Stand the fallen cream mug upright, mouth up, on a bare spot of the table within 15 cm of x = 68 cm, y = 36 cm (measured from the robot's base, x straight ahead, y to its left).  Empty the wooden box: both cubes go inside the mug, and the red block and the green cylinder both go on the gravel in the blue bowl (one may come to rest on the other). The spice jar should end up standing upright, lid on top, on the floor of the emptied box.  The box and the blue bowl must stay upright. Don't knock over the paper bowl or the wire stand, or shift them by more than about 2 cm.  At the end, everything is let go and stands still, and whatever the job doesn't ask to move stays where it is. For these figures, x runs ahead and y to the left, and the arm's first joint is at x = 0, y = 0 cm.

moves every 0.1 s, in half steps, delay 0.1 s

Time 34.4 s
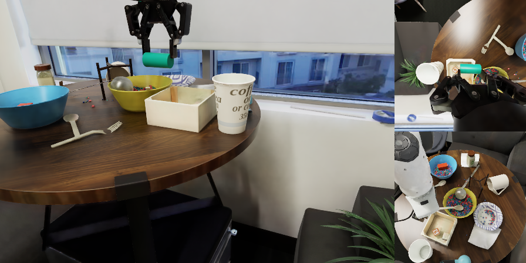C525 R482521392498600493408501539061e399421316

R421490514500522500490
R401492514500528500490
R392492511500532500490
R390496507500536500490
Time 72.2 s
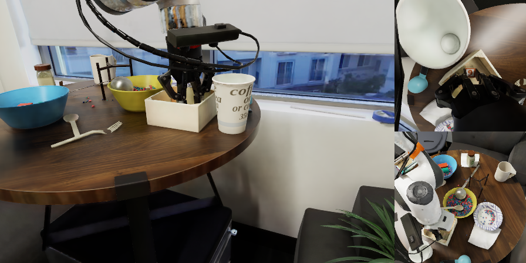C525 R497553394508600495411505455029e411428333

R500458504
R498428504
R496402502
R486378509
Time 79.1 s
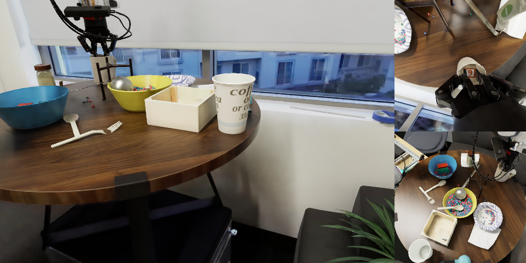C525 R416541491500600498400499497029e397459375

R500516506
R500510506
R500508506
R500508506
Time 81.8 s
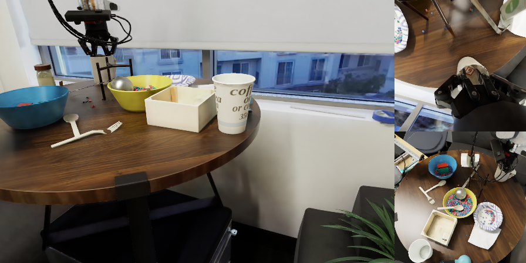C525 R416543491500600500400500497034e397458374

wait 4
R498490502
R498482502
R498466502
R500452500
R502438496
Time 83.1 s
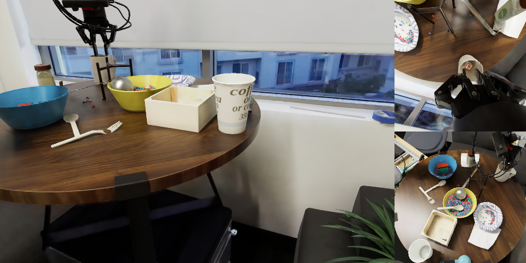C525 R418529491501600502400501498034e397454371

R561440423496508498500
R564458413496508498500
R545476428496506498500
R545488428498506498515
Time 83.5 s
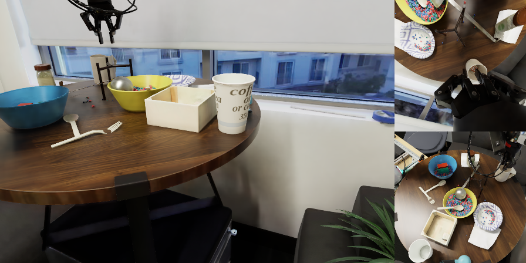C525 R428521482502600501400502502034e398447365

R549496430500508496515
R559500423502508494512
R547498438500506494500
R549496434500506492500
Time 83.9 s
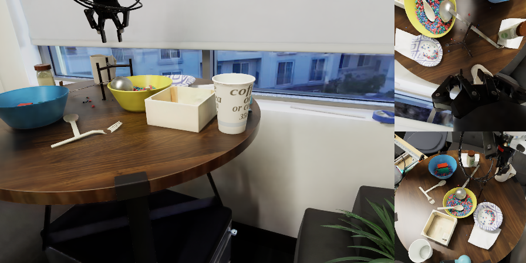C525 R436520472502600501400502507049e399440358

R553496432502508492500
R563498425502508490500
R551498440502506490500
R551496438502508490500
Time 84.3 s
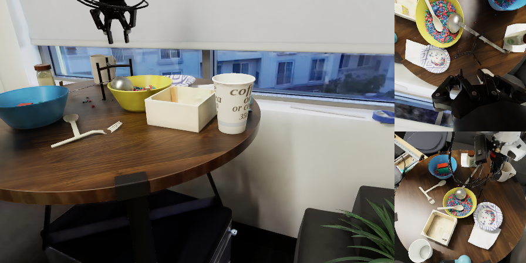C525 R443521464504600501401504512049e400436352

R553494436502508490500
R563494429502508490500
R550494444502506490500
R551494442502508490500
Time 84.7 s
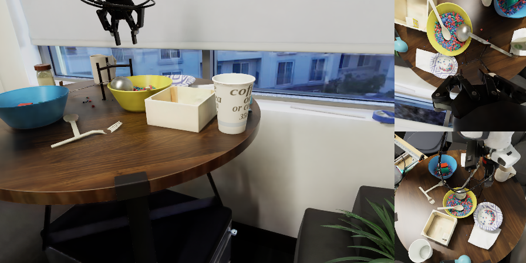C525 R451521455506600502402506516049e401432346

R553494440501508488500
R563494431501510488500
R550494446500508490500
R552492444502508490500
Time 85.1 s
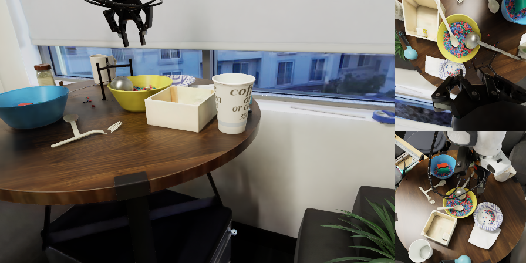C525 R460521446509600502403508521049e401429340

R556492443501508488500
R565492435501510488500
R552492448502508490500
R552492448502508490500
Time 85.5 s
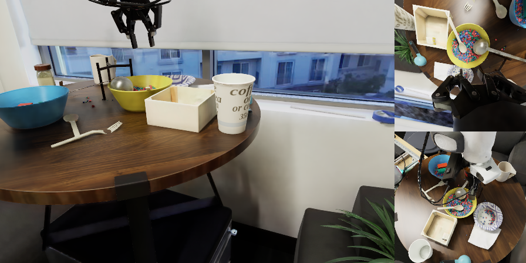C525 R467521438511599502404510526049e402427336

R556490445501508488500
R565490437499508486500
R552490450499508488500
R554490448501508488500
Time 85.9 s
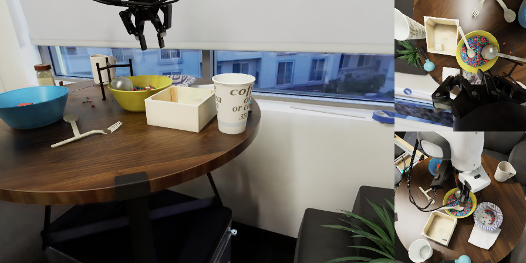C525 R475521429513599502405512530049e402425331

R558490447501508488500
R567490439501510488500
R554490452499508488500
R554496450499508488500
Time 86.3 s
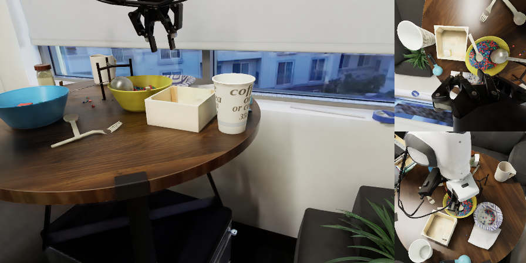C525 R483521420516599502408514536049e403424327

R556504449499506488500
R565512441499508488500
R554508456500506490500
R548522460500504490500
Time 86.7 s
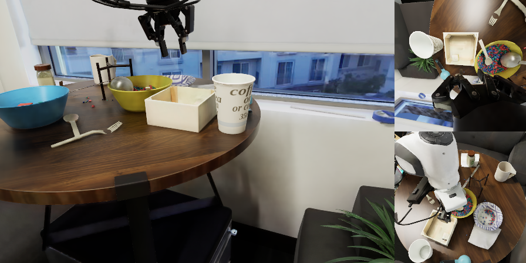C525 R491525412518598502410515540049e404424325

R543530468500502490500
R541538470500500490500
R541538472498500490500
R535528482498498490500
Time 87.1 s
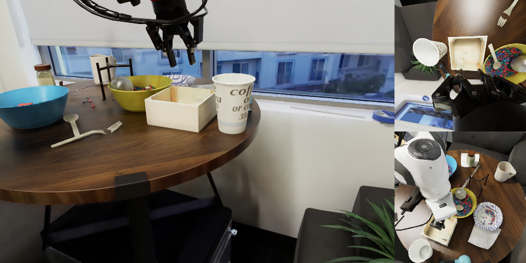C525 R494531406519598502411516543049e405424325

R532524491498498492500
R528522499498496492500
R526520501496496492500
R526518503496496492500
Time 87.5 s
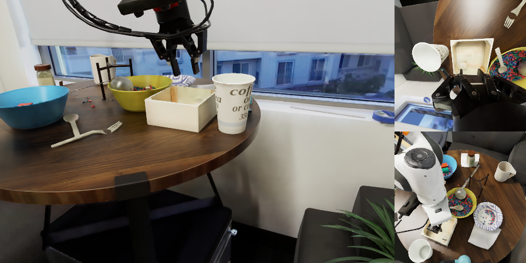C525 R496534405519598502411516543049e406424325

R526518503496496492500
R526516503498496492500
R526516503498496494500
R526514503498496494500
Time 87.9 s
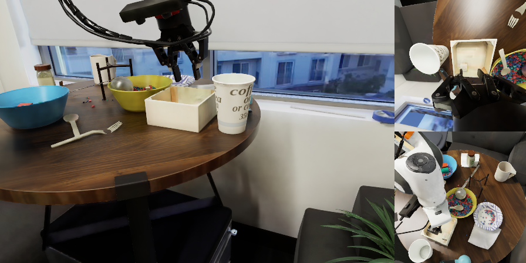C525 R496537404520598502411517543049e406425327

R524508505498498494500
R520504507498498494500
R518500509498498494500
R518498509498498494500
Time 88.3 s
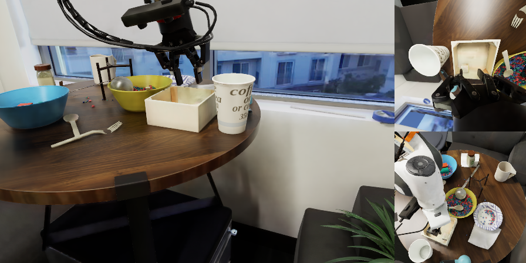C525 R497538403520598502411517543049e407425327

R518498509498498494500
R518498509498498494500
R518498509498498494500
R514498507
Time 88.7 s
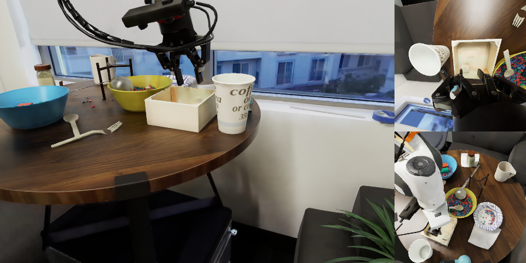C525 R498538404522598502411519542049e407425328

R510496508
R506498506
R502498504
hold
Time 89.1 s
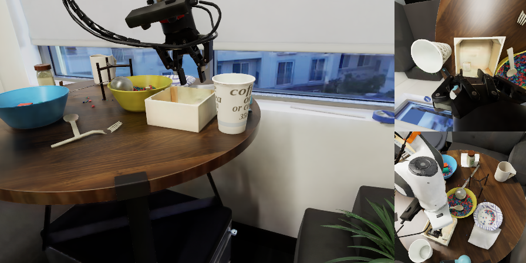C525 R499538405523597502411520541049e407425328

hold
hold
hold
hold
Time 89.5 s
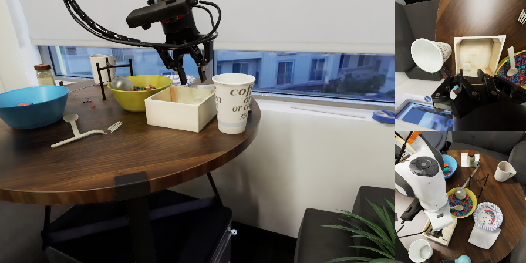C525 R500538405523597501411520541049e407426329

hold
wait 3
R500512498500498502500
R500526498
R504540500500496502500
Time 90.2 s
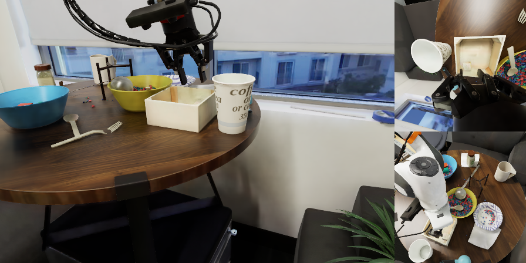C525 R500539405523597501411520542049e408426329

R506548502
R508550504
R508548506504496502500
R506542506504496502500
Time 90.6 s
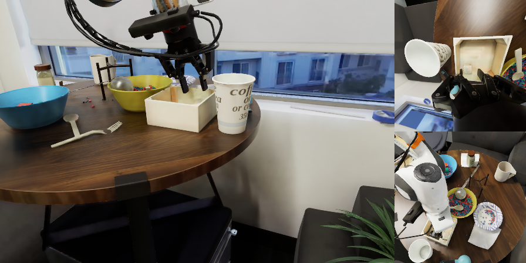C525 R501545404523597499411521541049e409427333

R506538508506496502500
R504534508506496502500
R504530508506496502500
R502524506506494504500
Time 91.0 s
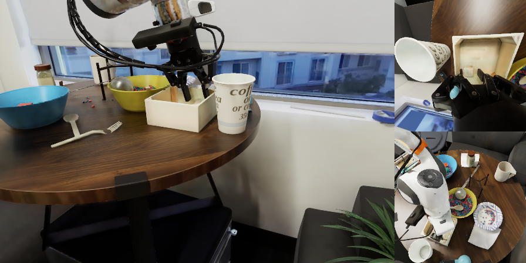C525 R502550404523597499412522541049e411429335

R502522506506494504500
R502520506506494504500
R502516508506496502500
R502516508506496502500
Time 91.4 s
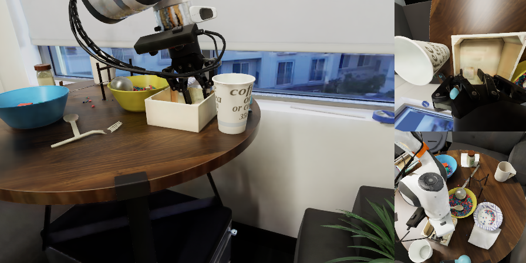C525 R502552404523597499411521541049e411430337

R502518508506496502500
R502516508506496502500
R502512506506496502500
R500508506506496502500
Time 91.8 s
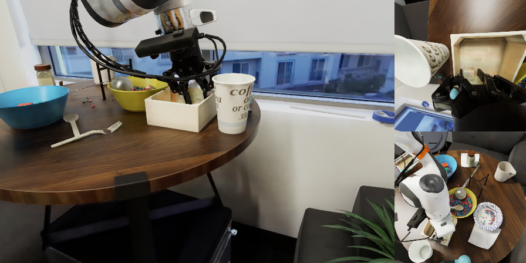C525 R502553404523597499411522541049e412430337

R500506506506496502500
R500504506506496504500
R500504506506496504500
R500504504504496502500
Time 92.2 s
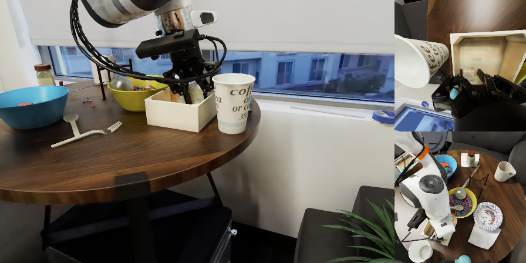C525 R502554405522597500411520541049e412430338

R500504502
R498504502
hold
hold
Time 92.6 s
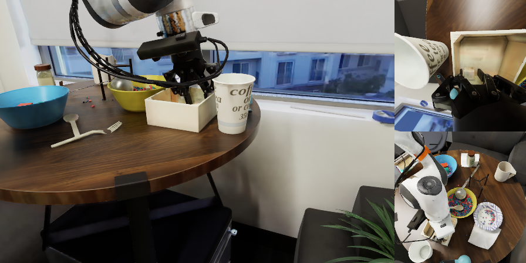C525 R503554405522597502410520540049e412430338

hold
hold
R498498500500500500460
R498498500500500500460
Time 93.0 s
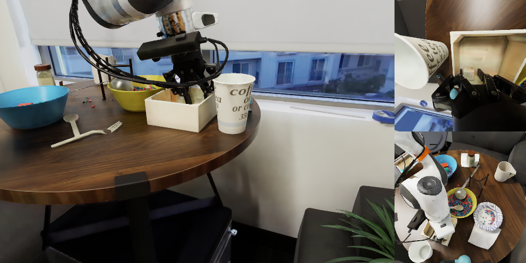C525 R502554405522598502410520540046e412430338

R498498500500500500460
R498498500500500500465
R498500500500500500468
R498500500500500500468
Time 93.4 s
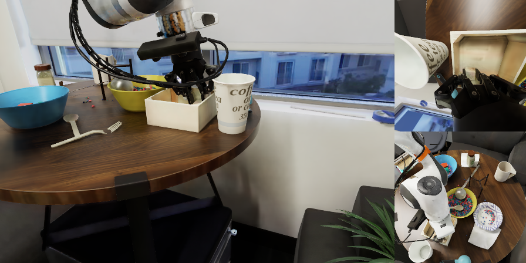C525 R503554405522597502410520540033e412430338

R498500500500500500468
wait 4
R494476498
R488454499
R488422499
R486396493
R482370497
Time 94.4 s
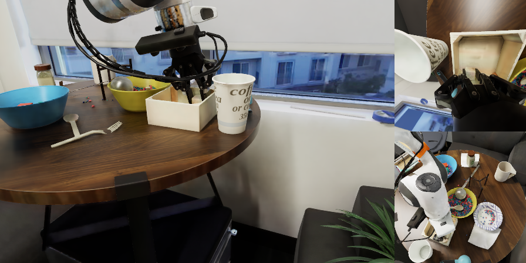C525 R501546407522598504410518539033e409428333

R480352501
R471356515
R461366528494504498490
R471410519494506498490
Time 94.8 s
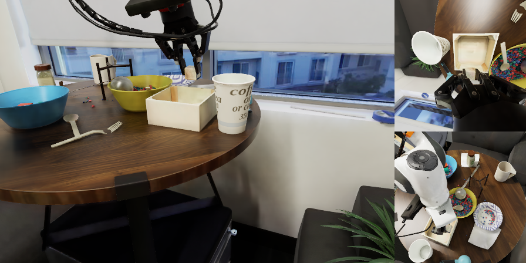C525 R495526411521598506409517538033e406424326

R484450507494506496490
R502480492492508496490
R509492484492508496490
R511492483492508496490
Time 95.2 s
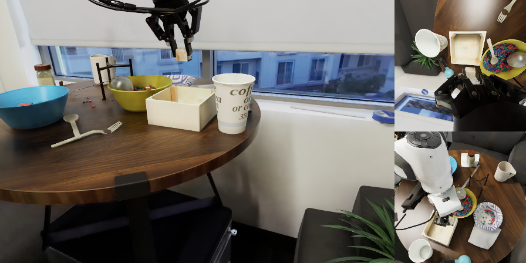C525 R493523413521598506409517538033e404423324

R511492485492508496490
R510492490494506496490
R508492496496504498490
R506494498
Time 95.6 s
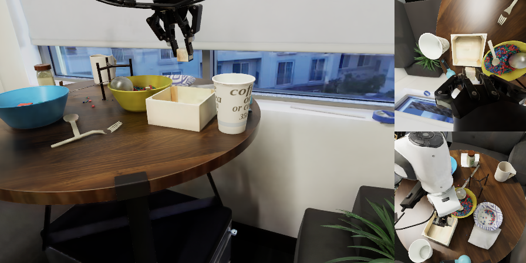C525 R494522411522598502410519540033e404423324

R504498500
hold
hold
hold
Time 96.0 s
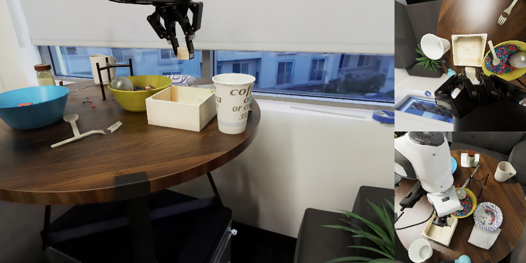C525 R494521411522598502411519540033e404423324

hold
hold
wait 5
R496498510e500502506
R490492537498496500490e503506520
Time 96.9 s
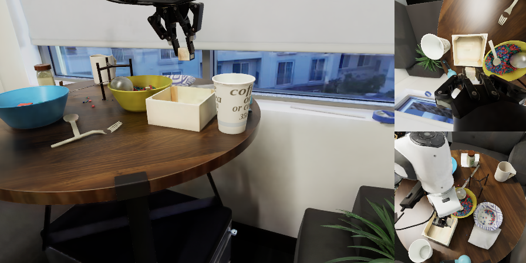C525 R495521411522597502411520540033e404424325

R477486577498492500490e506514544
R459482622496488500490e507524570
R433484665494484502490e510536596
R405490700494480506490e509550618
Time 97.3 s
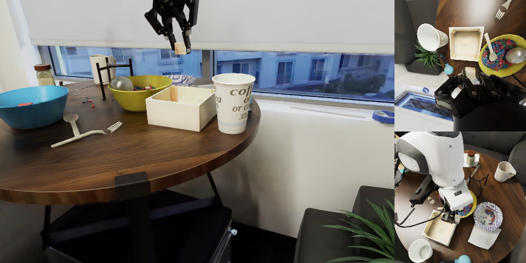C525 R490518424524597502408522534033e404426331

R374498724494478510490e508564634
R346508733495476514490e504578644
R387512667497484514490e505564608
R371518662497482516490e501572608
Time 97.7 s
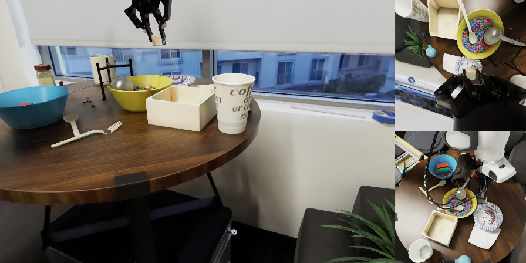C525 R466518458520598501404520519033e403434349

R351520655497480520490e497580606
R313522663497476524490e489592609
R293526655497474526490e483600609
R298528633497476526490e482602599
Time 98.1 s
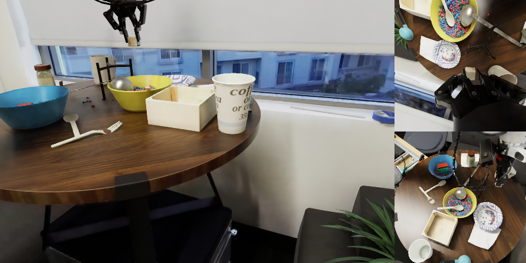C525 R438521479512599501401512506033e400445362

R327526606497480524490e486596585
R365520578497486522490e491584566
R414512552499492520490e498564548
R455504532501498516490e505542530
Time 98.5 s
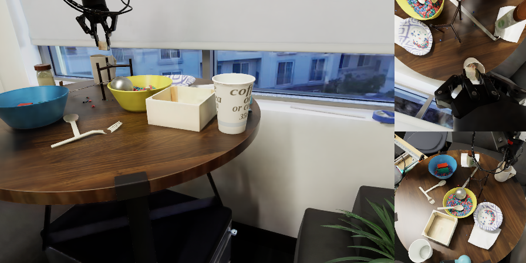C525 R418525489506600499400506497033e397453371

R483498517501500512490
R492494508500500510490
R492494504502500510490
R492496504502500510490
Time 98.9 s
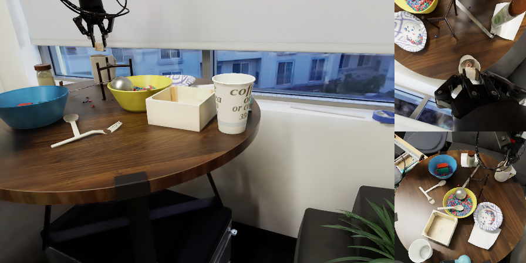C525 R417525491505600499400505497033e397457373

R492498502500502510490
R494498502500500510490
R498498500500500508490
hold
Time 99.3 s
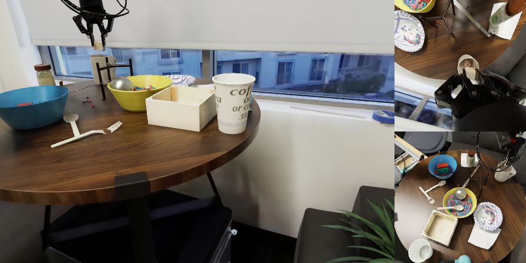C525 R416524492501600500400501499033e398458374

hold
hold
hold
hold
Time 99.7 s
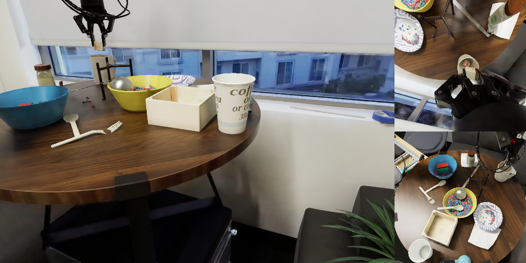C525 R416524492500600500400500498033e398458374

hold
hold
R500514500
R500528498
R500540498
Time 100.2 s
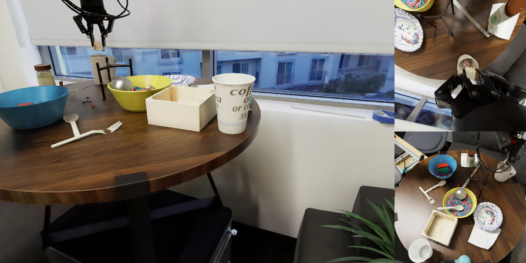C525 R416526491500600499400500497033e398458374

R500548498
R500550500
R500546502
R500536502
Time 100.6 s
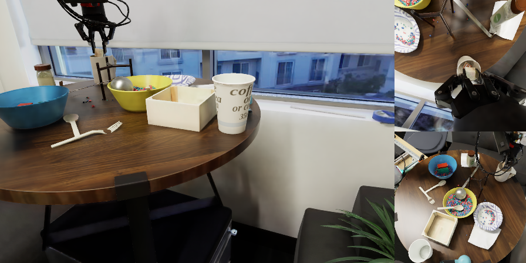C525 R416532491499600498400499497033e398459374

R500530502
R500524502
R500524502
R500522502
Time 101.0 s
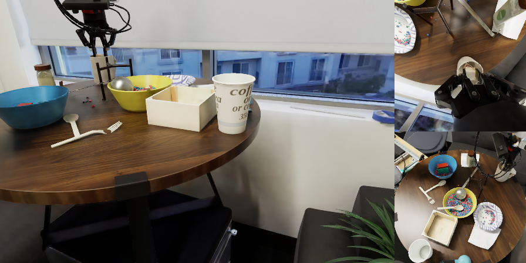C525 R416536491499600498400499498033e398459375

R500522502
R500522502
R500520502
R500514502
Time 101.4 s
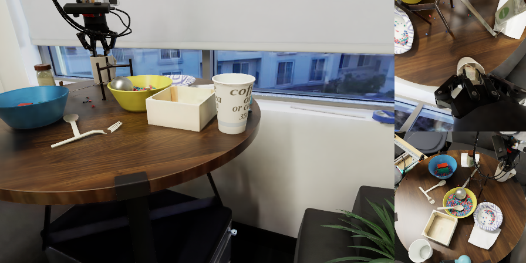C525 R416538491499600498400499498033e398459375

R500510502
R500506502
R500504502
R500504502
R500504502
